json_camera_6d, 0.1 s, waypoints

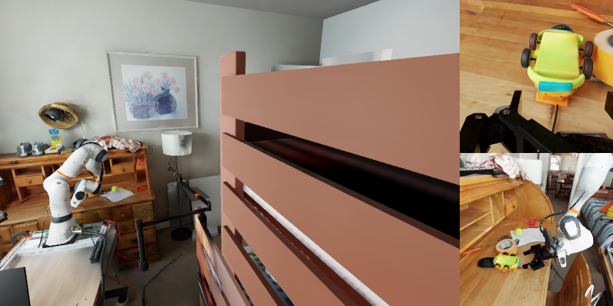R -1356 402 2094, -56 20 80, 79 -17 59, 89. Camera 1016, 0 -96 -28
{"arm": {"position": [-1.356, 0.402, 2.094], "rotation": [-0.255, -0.965, 0.068, 0.787, -0.166, 0.594], "gripper": 0.089}}

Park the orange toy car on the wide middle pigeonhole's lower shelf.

{"arm": {"position": [-1.376, 0.414, 2.123], "rotation": [-0.252, -0.966, 0.060, 0.790, -0.169, 0.590], "gripper": 0.088}}
